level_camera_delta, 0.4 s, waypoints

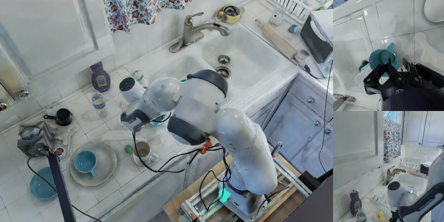R -85 1219 712, 20 97 10, -87 22 -43, 46. Camera 1461, 0 85 53, 100 0 0

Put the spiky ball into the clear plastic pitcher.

R497463496500500500501
